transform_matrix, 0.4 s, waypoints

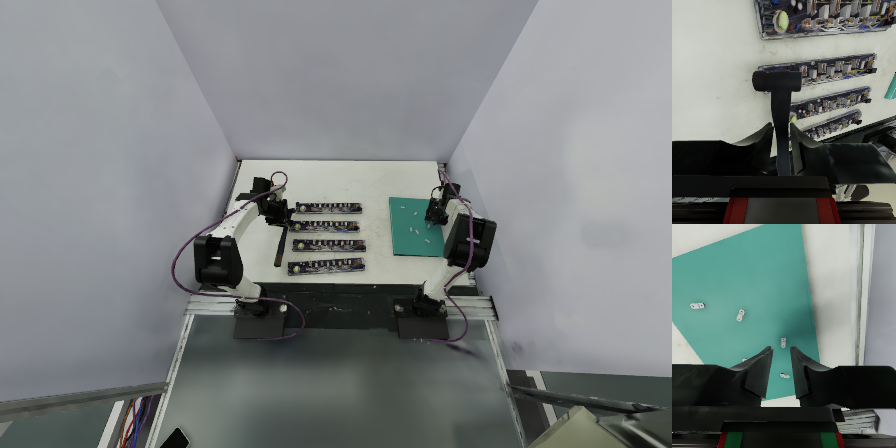R 372 -415 56, 43 -10 -90, -31 -95 -4, 26. L 322 227 124, 35 -31 -88, -10 -95 30, 25. Camera -175 7 967, 50 1 -86, 0 -100 -1
right matrix: 0.849 -0.307 0.431 0.372 -0.293 -0.951 -0.100 -0.415 0.440 -0.042 -0.897 0.056; gripper: 0.026
left matrix: 0.931 -0.105 0.350 0.322 0.012 -0.949 -0.314 0.227 0.365 0.296 -0.882 0.124; gripper: 0.025

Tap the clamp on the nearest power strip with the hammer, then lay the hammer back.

right matrix: 0.848 -0.307 0.431 0.372 -0.293 -0.951 -0.101 -0.415 0.441 -0.041 -0.897 0.056; gripper: 0.027
left matrix: 0.900 0.038 0.435 0.393 -0.033 -0.987 0.154 0.362 0.435 -0.153 -0.887 0.102; gripper: 0.000
